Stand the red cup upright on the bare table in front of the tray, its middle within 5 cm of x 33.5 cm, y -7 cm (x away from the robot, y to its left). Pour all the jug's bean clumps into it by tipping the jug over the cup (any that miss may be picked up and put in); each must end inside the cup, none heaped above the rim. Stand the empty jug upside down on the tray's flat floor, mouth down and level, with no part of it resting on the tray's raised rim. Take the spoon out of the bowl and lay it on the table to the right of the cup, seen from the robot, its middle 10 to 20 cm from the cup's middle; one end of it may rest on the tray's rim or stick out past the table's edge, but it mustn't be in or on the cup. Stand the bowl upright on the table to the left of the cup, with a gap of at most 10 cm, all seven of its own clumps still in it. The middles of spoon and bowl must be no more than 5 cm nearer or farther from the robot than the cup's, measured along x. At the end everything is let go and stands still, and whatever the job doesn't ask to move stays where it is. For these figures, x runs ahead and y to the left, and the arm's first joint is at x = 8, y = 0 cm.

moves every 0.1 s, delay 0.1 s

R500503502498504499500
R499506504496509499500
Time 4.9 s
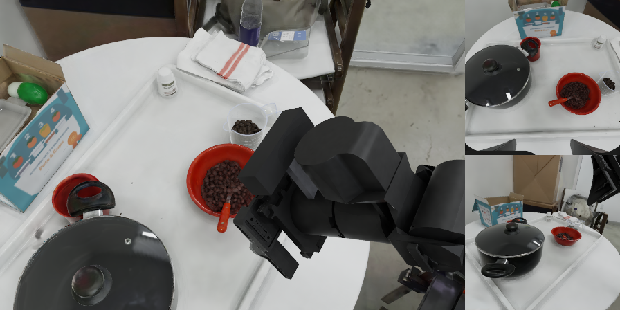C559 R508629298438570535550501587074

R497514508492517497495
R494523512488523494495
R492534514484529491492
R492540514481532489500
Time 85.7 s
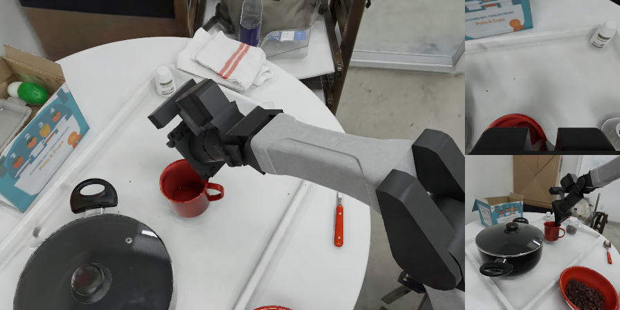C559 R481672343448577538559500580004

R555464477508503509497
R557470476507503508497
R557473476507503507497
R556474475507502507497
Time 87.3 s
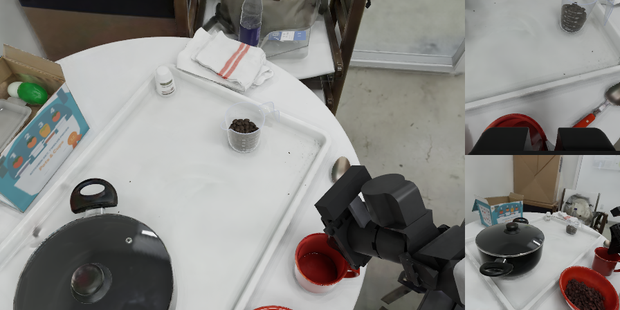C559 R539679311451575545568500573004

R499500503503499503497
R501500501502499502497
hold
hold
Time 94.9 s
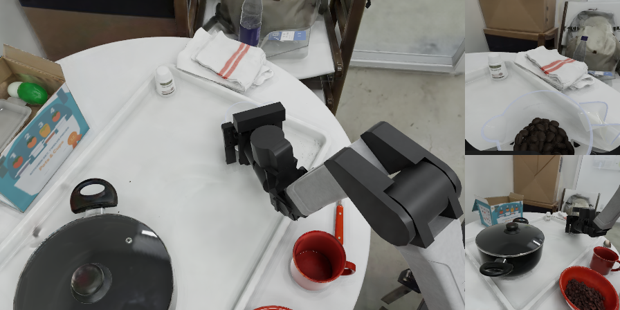C559 R502690378468527591594499534069

R501498499499500499490
R502496497498500498490
R501485494498498498490
R500474490497495497490
R504468480496486494490
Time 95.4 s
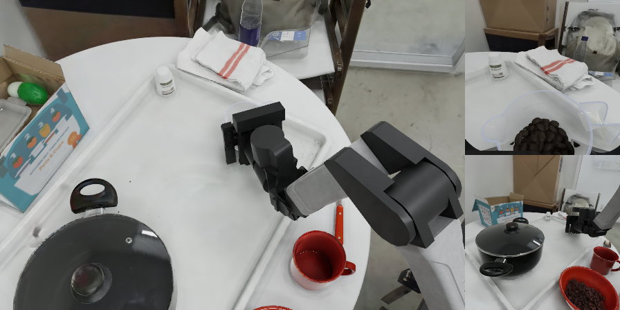C559 R502689377467528590594498535069

R507463472496477493490
R514465466496469493490
R518471462495465492490
R522479456493462490490
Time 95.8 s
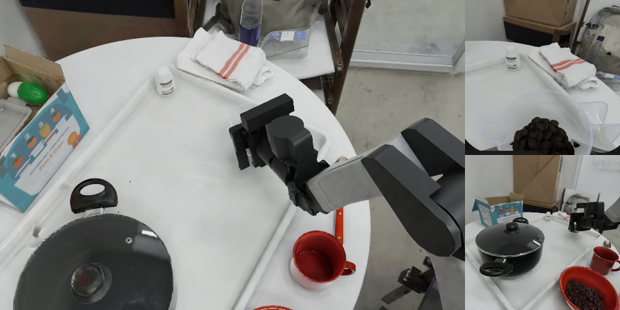C559 R506683370453536581585493552069

R521485450491460489490
R520487446491459489490
R521487443490459490490
R523488441490459490490
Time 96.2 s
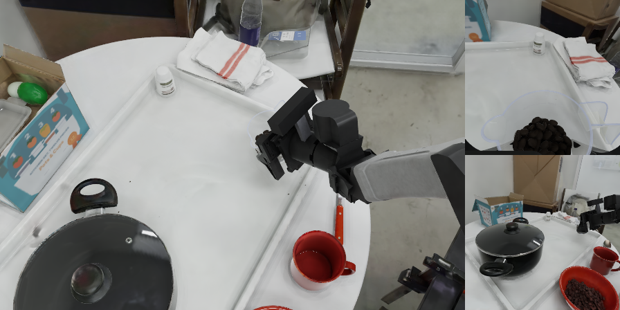C559 R516679360434548558562490578069

R526489439489459490490
R527487439489460490490
R526482441490460491490
R526476445492461492490
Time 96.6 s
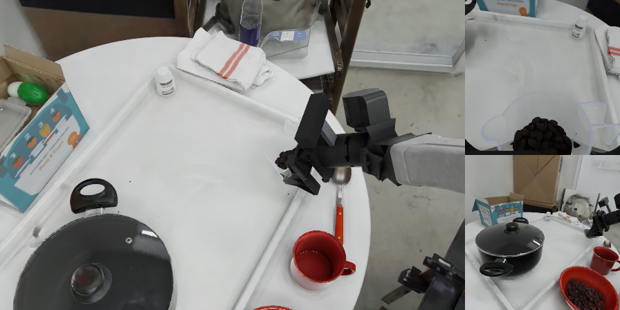C559 R526678347426561527530494595069

R527474447493462491490
R528477450495465489490
R529480452496468486490
R530487455497473483490
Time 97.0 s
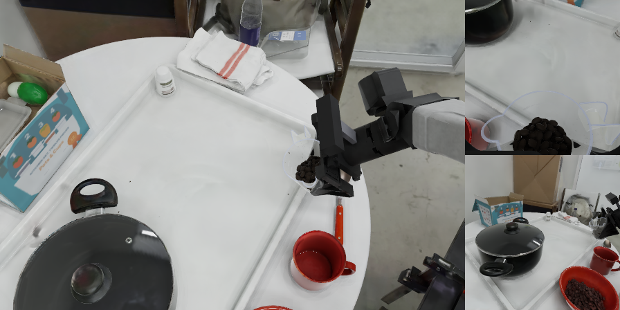C559 R534672338428570500496496600069

R533491460499476479490
R535493465503481475490
R535492470507483473490
R534489473510485472490
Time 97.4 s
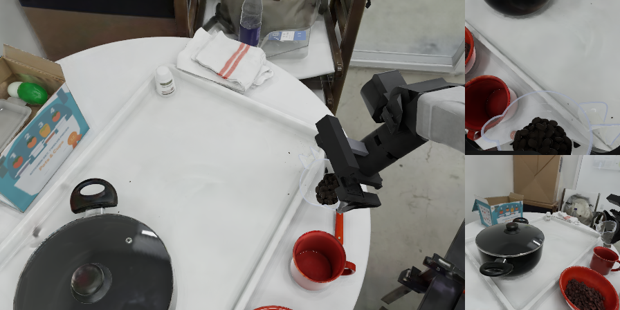C559 R543672329444582485475500597069

R533491471511486471490
R534495469509487471490
R533497470509488472490
R529496474508490476490
